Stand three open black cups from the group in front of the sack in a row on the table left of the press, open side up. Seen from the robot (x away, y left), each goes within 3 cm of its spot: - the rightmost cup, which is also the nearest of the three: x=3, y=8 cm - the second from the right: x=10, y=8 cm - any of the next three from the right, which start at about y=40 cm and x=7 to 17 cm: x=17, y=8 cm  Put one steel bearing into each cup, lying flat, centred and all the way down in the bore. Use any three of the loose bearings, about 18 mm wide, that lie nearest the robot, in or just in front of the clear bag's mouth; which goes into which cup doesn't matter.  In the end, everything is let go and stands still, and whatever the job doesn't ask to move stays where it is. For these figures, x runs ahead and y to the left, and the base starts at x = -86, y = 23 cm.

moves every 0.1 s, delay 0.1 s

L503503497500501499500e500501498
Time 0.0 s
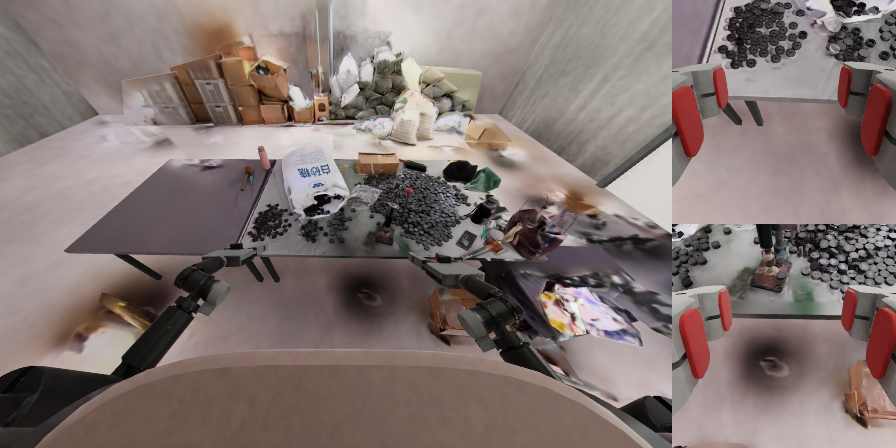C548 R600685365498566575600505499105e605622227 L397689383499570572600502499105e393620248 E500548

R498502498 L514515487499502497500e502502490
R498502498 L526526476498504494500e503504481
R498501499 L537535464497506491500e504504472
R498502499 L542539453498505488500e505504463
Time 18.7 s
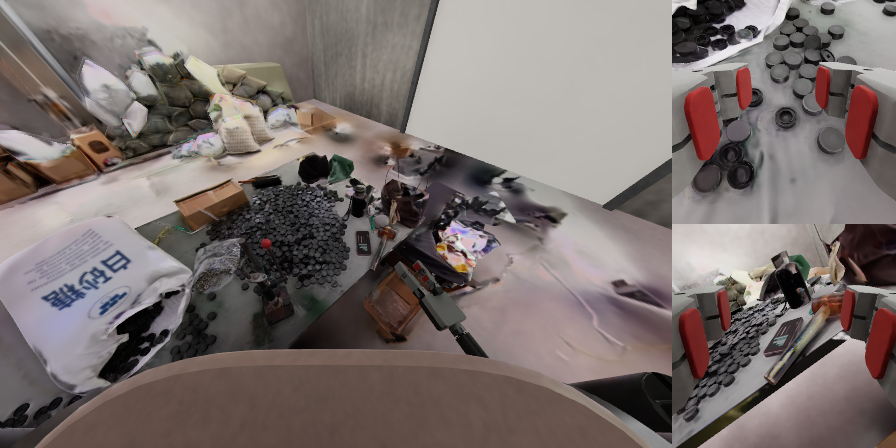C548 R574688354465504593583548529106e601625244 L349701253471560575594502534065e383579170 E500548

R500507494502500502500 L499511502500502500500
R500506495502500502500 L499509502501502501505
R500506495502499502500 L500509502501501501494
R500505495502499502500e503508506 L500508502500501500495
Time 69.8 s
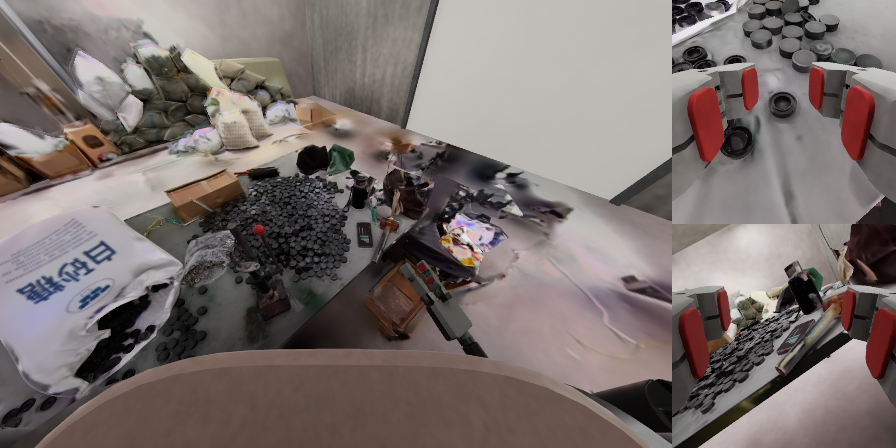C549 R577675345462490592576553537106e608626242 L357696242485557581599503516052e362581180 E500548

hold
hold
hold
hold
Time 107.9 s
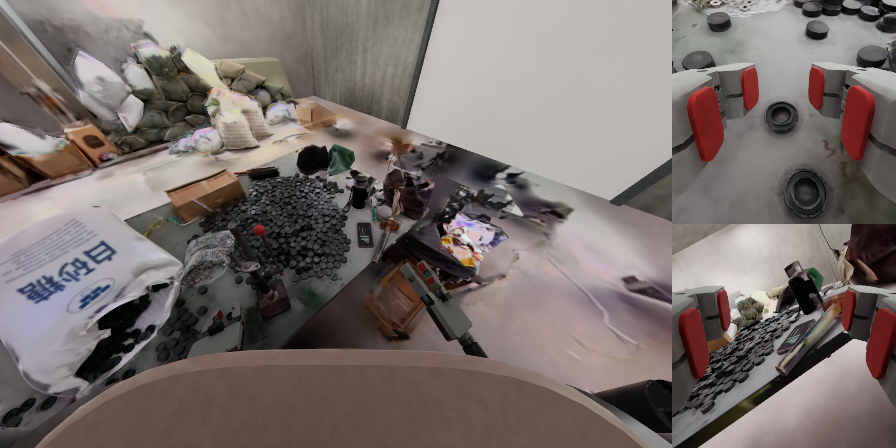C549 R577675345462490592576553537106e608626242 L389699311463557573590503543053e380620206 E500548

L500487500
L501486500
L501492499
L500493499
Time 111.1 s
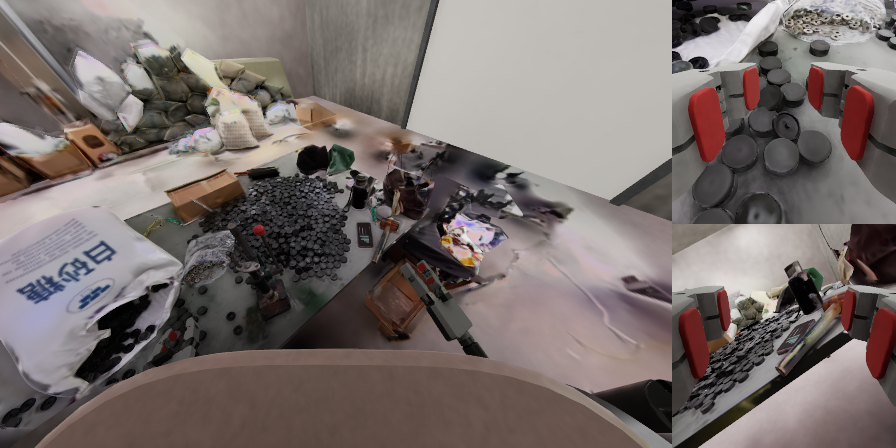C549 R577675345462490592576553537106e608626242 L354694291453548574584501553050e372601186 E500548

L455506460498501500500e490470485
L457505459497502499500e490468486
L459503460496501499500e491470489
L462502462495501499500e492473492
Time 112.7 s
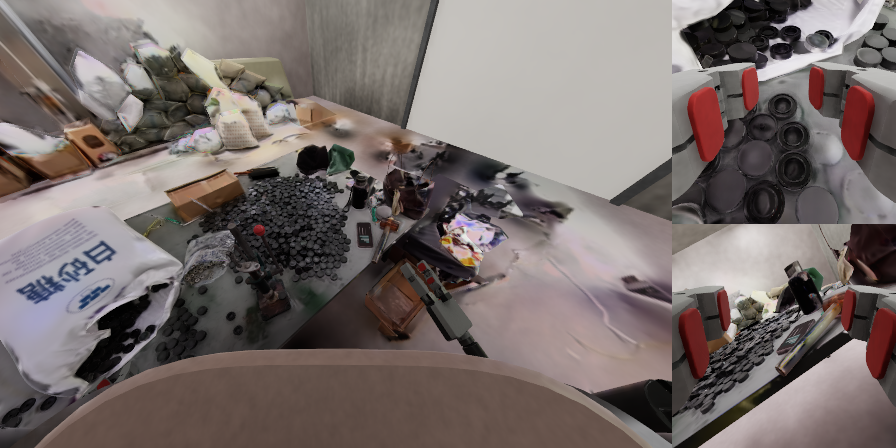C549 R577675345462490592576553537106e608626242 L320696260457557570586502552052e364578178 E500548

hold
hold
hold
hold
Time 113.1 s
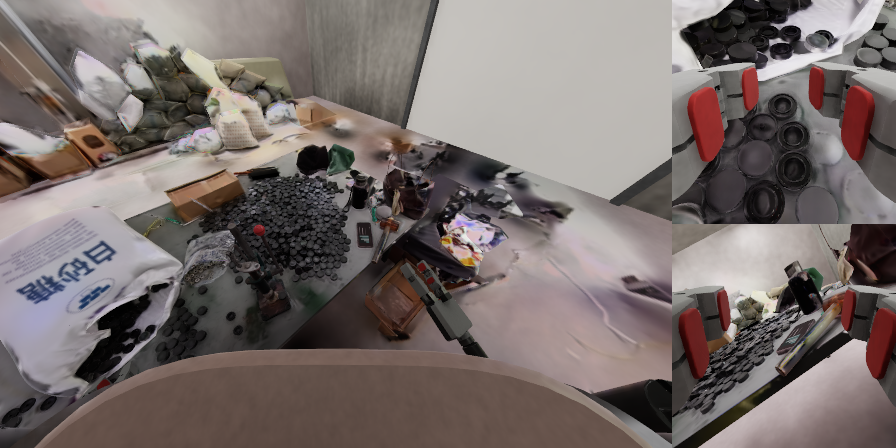C549 R577675345462490592576553537106e608626242 L320696260457557570586502552053e364578178 E500548

hold
hold
hold
hold
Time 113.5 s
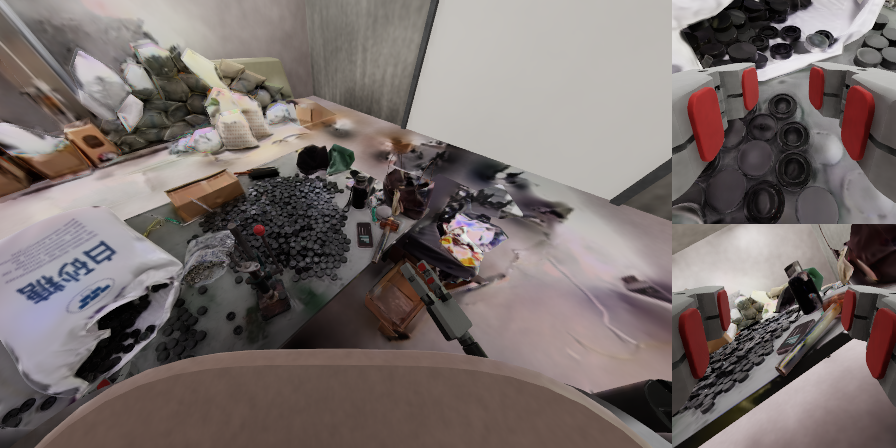C549 R577675345462490592576553537106e608626242 L320696260457557570586502552053e364578178 E500548

hold
hold
hold
hold
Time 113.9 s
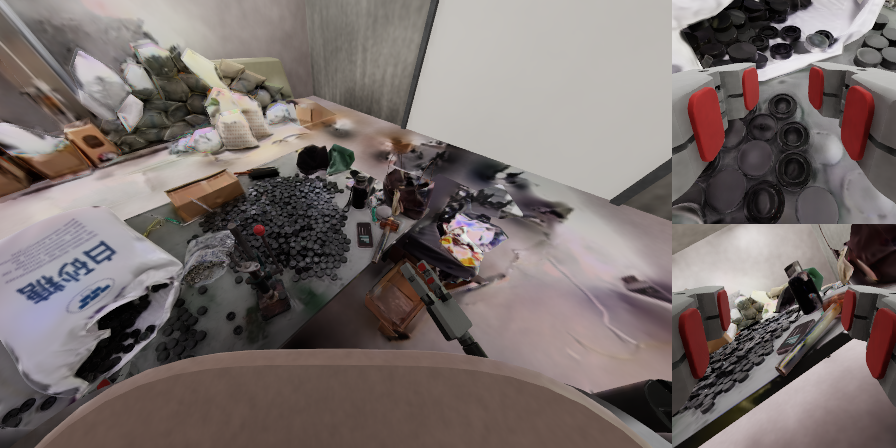C549 R577675345462490592576553537106e608626242 L320696260457557570586502552053e364578178 E500548

hold
hold
hold
hold
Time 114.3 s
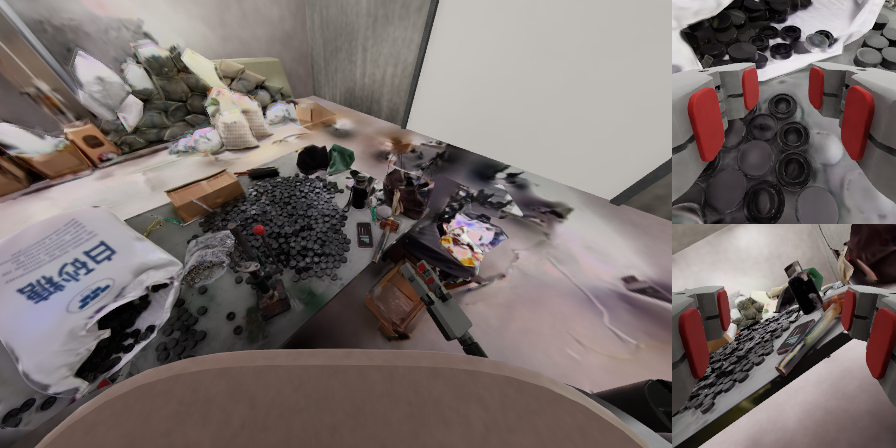C549 R577675345462490592576553537106e608626242 L320696260457557570586502552053e364578178 E500548

hold
hold
hold
hold
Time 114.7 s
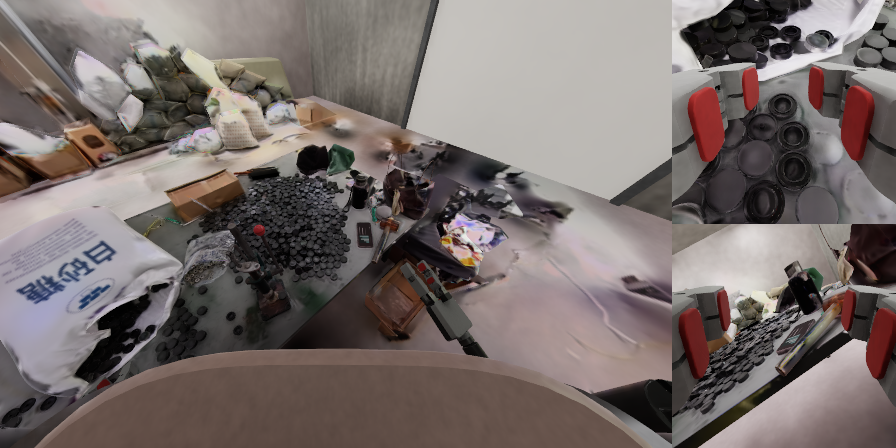C549 R577675345462490592576553537106e608626242 L320696260457557570586502552053e364578178 E500548

hold
hold
hold
hold
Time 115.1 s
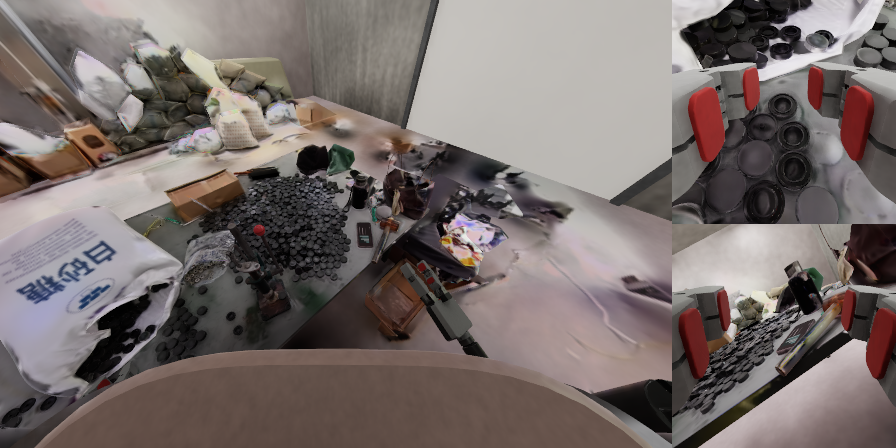C549 R577675345462490592576553537106e608626242 L320696260457557570586502552052e364578178 E500548

hold
hold
hold
hold
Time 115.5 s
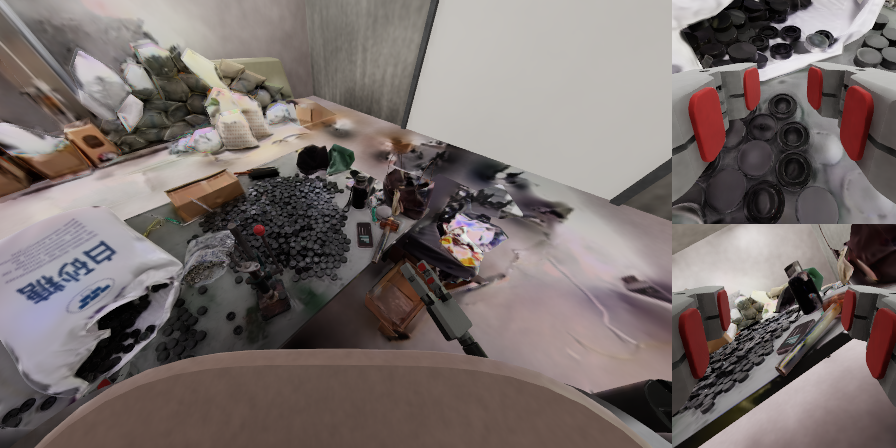C549 R577675345462490592576553537106e608626242 L320696260457557570586502552051e364578178 E500548

hold
hold
hold
hold
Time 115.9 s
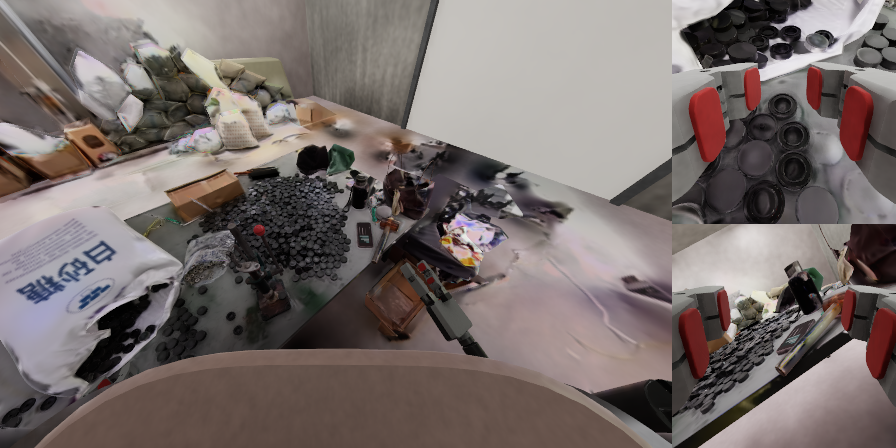C549 R577675345462490592576553537106e608626242 L320696260457557570586502552051e364578178 E500548

hold
hold
hold
hold
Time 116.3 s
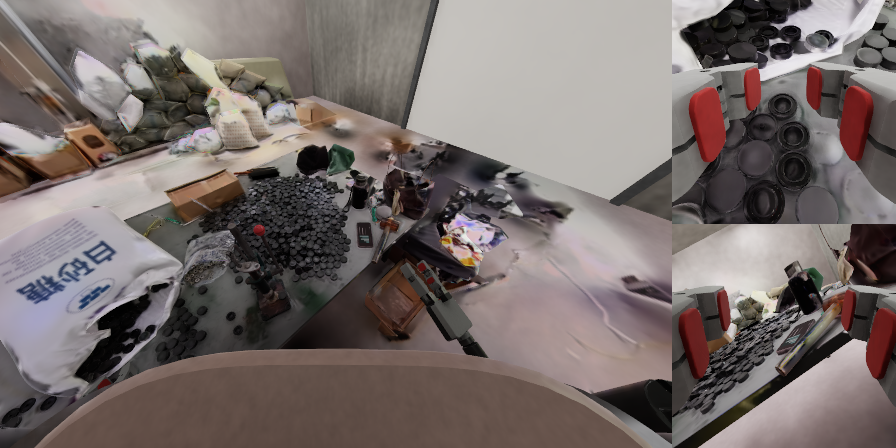C549 R577675345462490592576553537106e608626242 L320696260457557570586502552050e364578178 E500548

hold
hold
hold
hold
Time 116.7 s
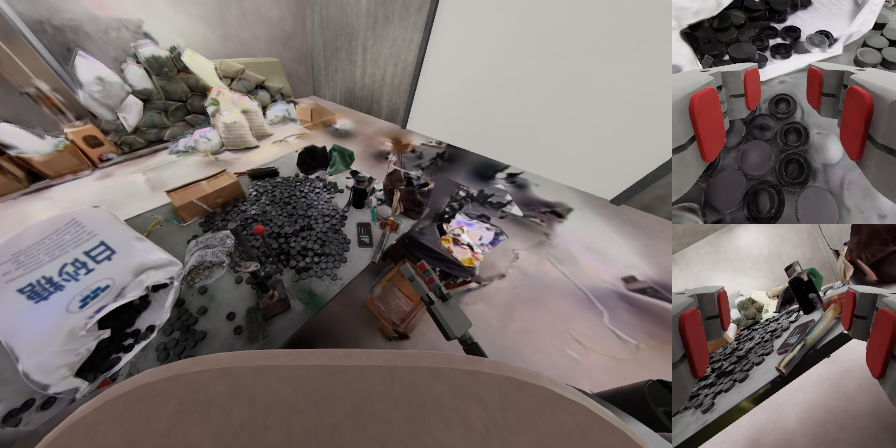C549 R577675345462490592576553537106e608626242 L320696260457557570586502552049e364578178 E500548

hold
hold
hold
hold
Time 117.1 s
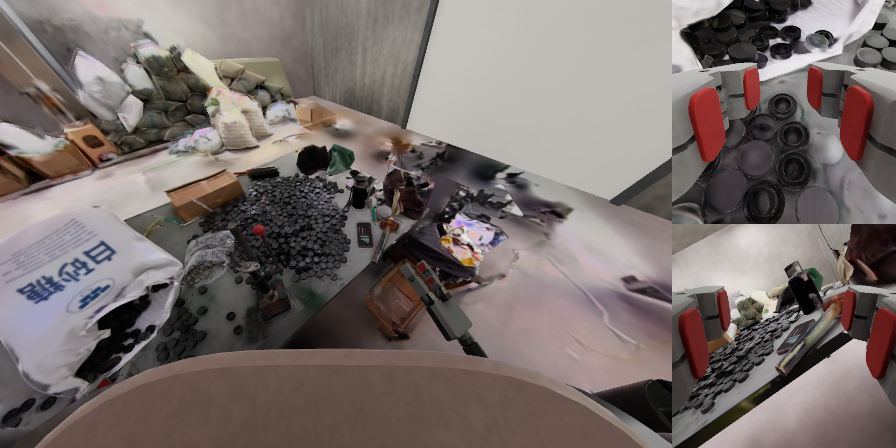C549 R577675345462490592576553537106e608626242 L320696260457557570586502552050e364578178 E500548

hold
hold
hold
hold
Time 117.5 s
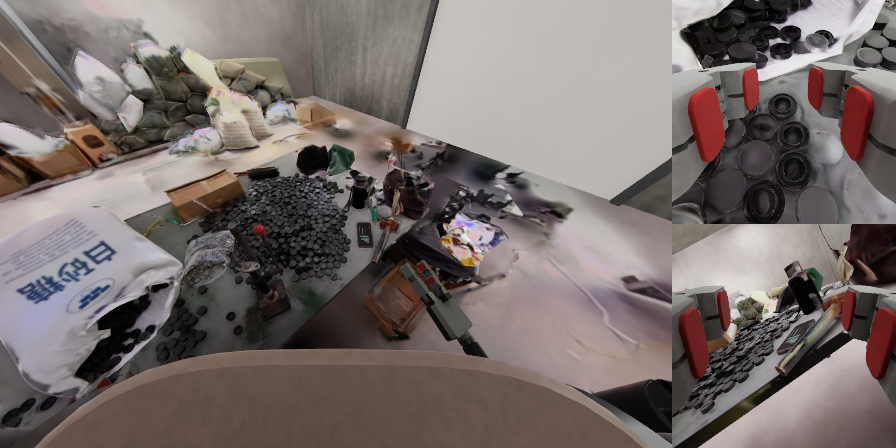C549 R577675345462490592576553537106e608626242 L320696260457557570586502552050e364578178 E500548

hold
hold
hold
L500501501499500500462
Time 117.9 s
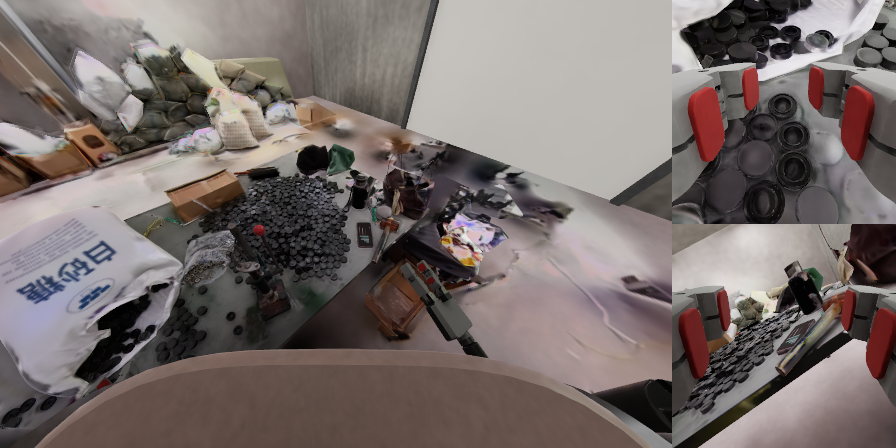C549 R577675345462490592576553537106e608626242 L320696260457557570586502552051e364578178 E500548

L499502502499500500463
L499503503
L499503503
L499502502
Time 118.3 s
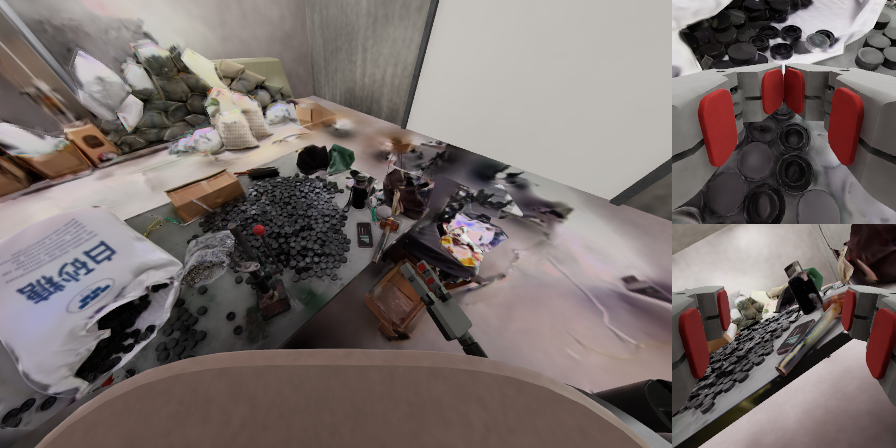C549 R577675345462490592576553537106e608626242 L320697260456557569586503552012e364578178 E500548

L499503502
L498503502
L498502502
L499503502
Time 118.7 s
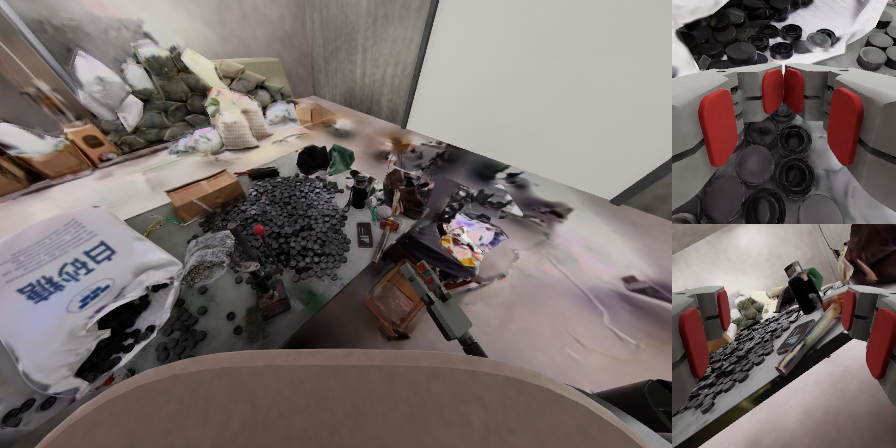C549 R577675345462490592576553537106e608626242 L319697261456557569586503551012e364579178 E500548

L499503503
L499504503
L499506502
L499508501
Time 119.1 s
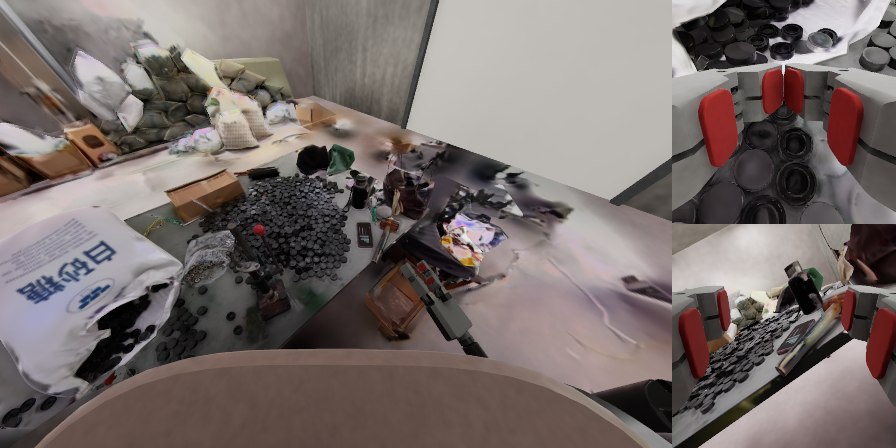C549 R577675345462490592576553537106e608626242 L318698262456557569586503552012e364581179 E500548

L500510501
L500508501
L500505501
L501503502
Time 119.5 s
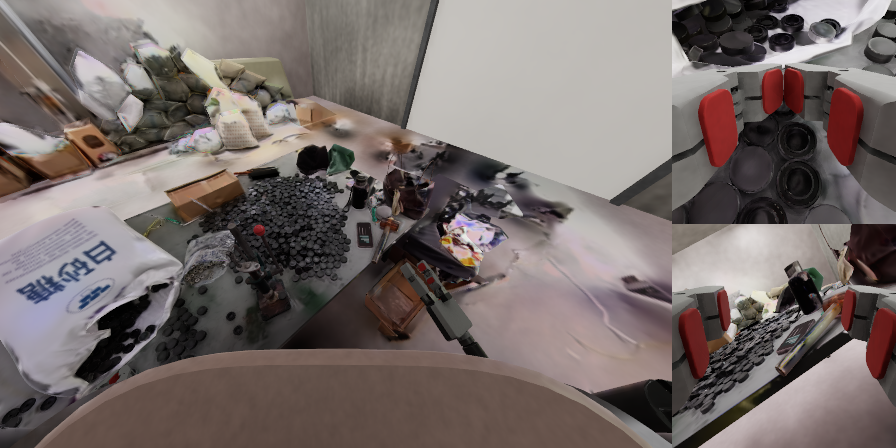C549 R577675345462490592576553537106e608626242 L318702263457557569586503551012e364583180 E500548

L502503503
L504502507
L506501509
L506500509
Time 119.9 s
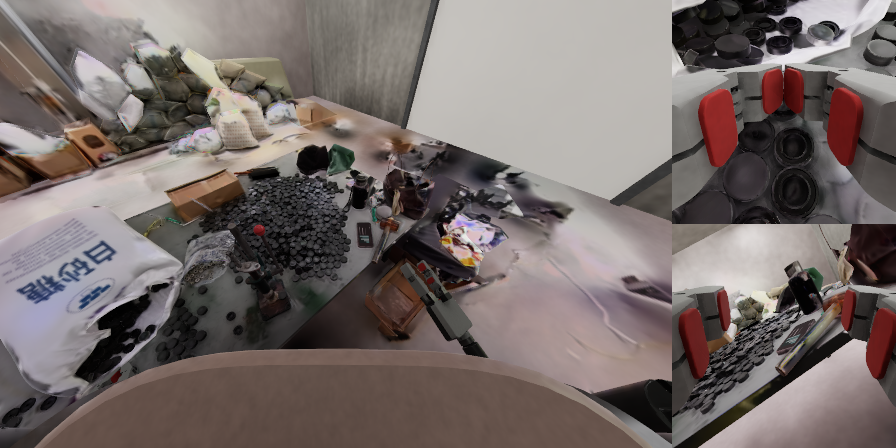C549 R577675345462490592576553537106e608626242 L319702265456557570586504551012e364584181 E500548

L504501505
L503501505
L504500506
L503500506
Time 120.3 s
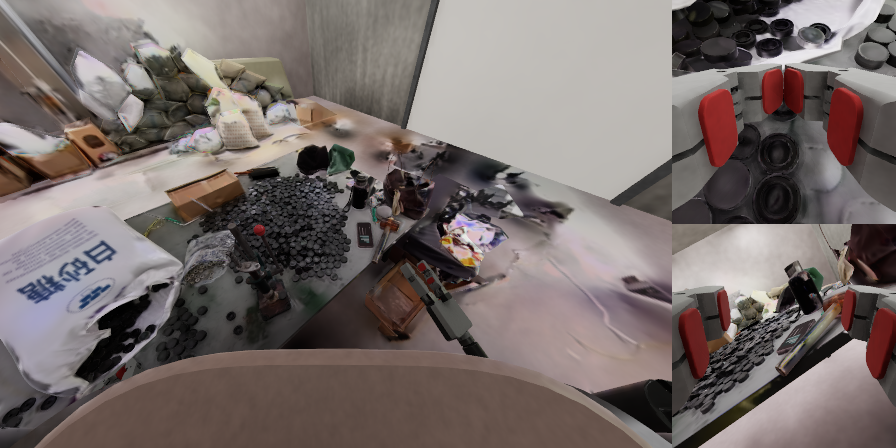C549 R577675345462490592576553537106e608626242 L321702267456557570586503551012e365585181 E500548

L502498503
L501495502
L501491500500500500539
L501488499500500500539
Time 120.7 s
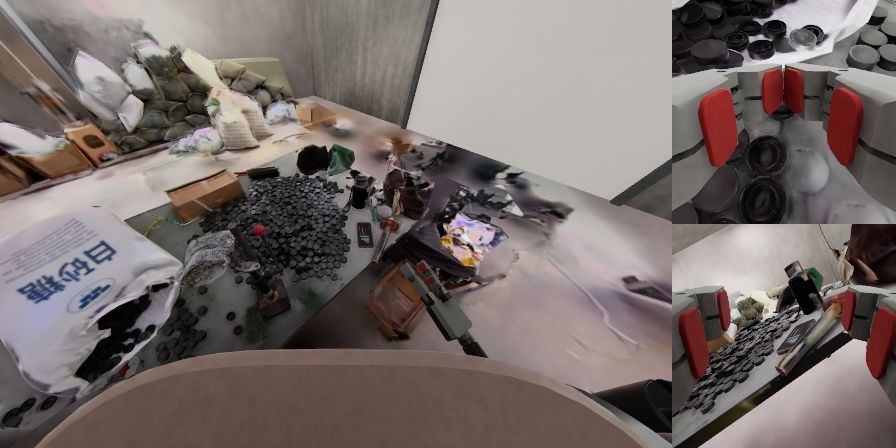C549 R577675345462490592576553537106e608626242 L322701269457557570586503551026e365584180 E500548

L501492498500500500512
L501497498
L501500498
L501500499
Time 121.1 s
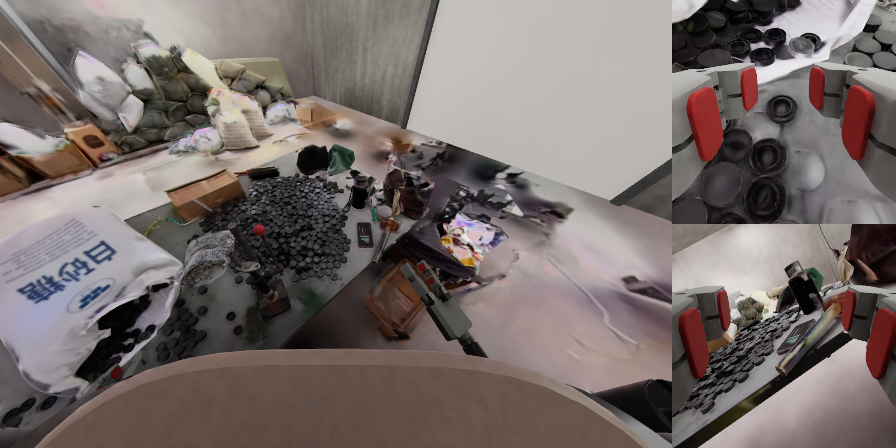C549 R577675345462490592576553537106e608626242 L323698268457557570586503551053e365582179 E500548

L502499499
L502499499
L501500498
L501500498
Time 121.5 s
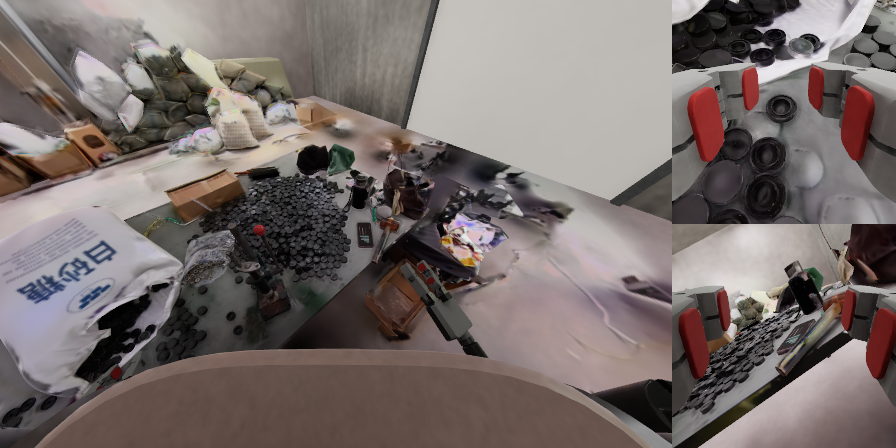C549 R577675345462490592576553537106e608626242 L323698268457557570586503551052e365581179 E500548

L501500498
L502500498
L502500498
hold
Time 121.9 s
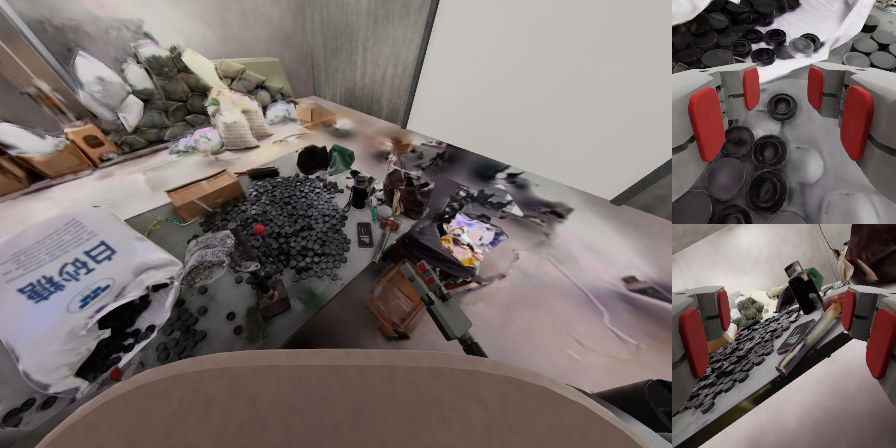C549 R577675345462490592576553537106e608626242 L323697267457557570586503551052e365581178 E500548

hold
hold
hold
hold
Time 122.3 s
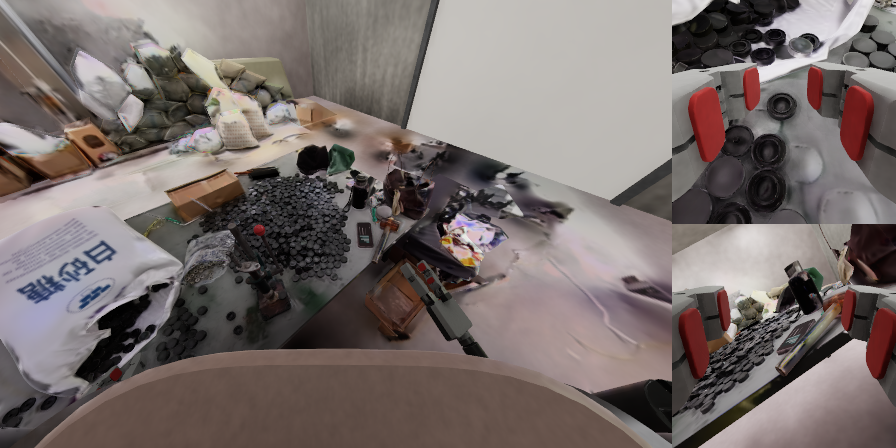C549 R577675345462490592576553537106e608626242 L324697267457557570586503551051e365580178 E500548

hold
hold
hold
hold
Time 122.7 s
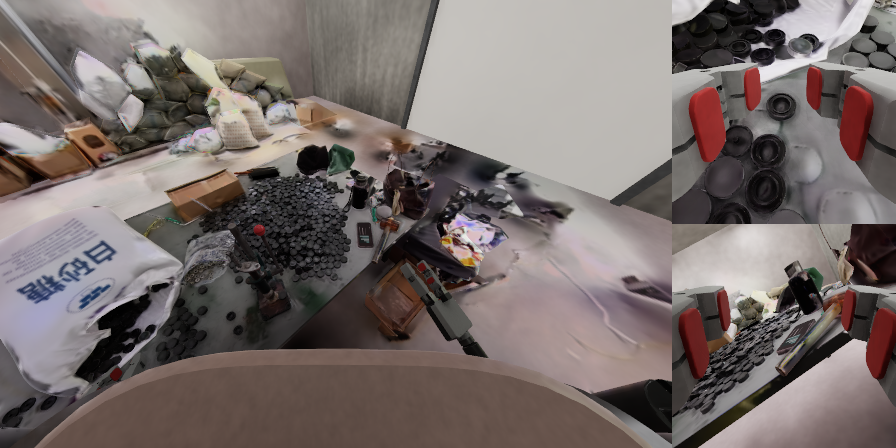C549 R577675345462490592576553537106e608626242 L324697267457557570586503551051e365580178 E500548

hold
hold
hold
hold
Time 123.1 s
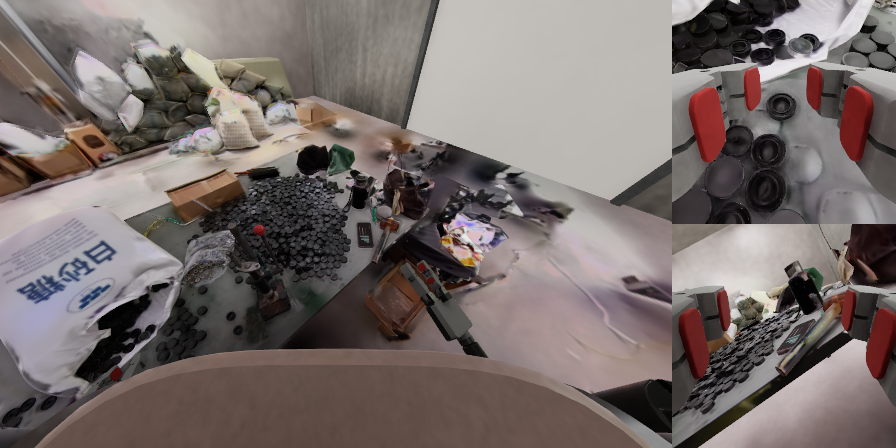C549 R577675345462490592576553537106e608626242 L324697267457557570586503551051e365580178 E500548

hold
hold
hold
hold
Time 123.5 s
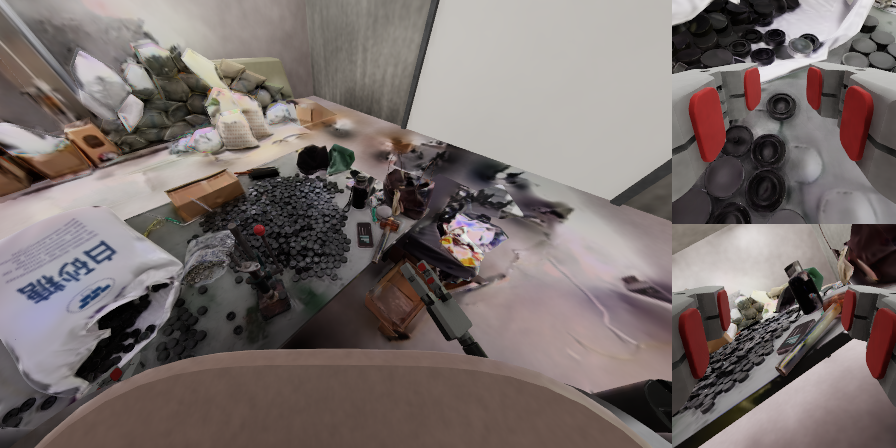C549 R577675345462490592576553537106e608626242 L324697267457557570586503551050e365580178 E500548

hold
hold
hold
hold
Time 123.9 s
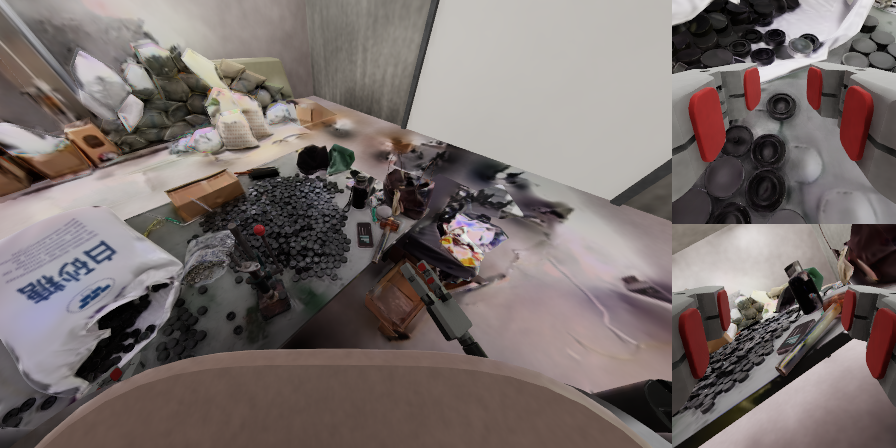C549 R577675345462490592576553537106e608626242 L324697267457557570586503551050e365580178 E500548

hold
hold
L498505501e500505502
L496515503e499514507
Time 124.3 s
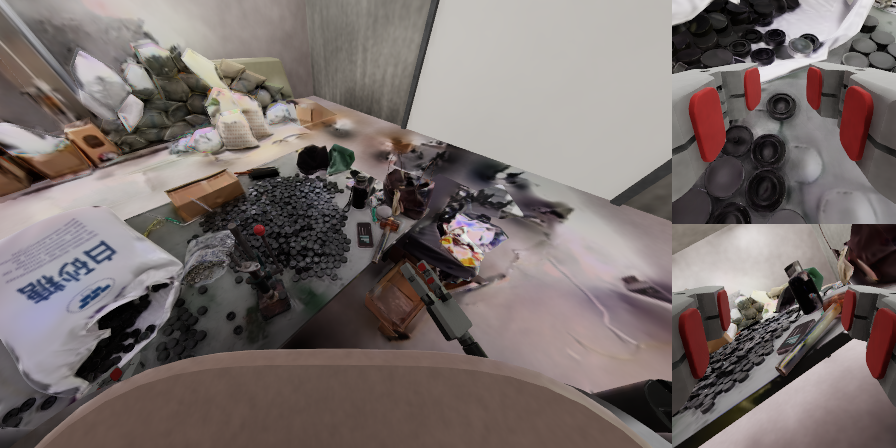C549 R577675345462490592576553537106e608626242 L323697267457557570586503551050e365581178 E500548

L496516505e498515508
L499508504e499508504
L500502502
hold
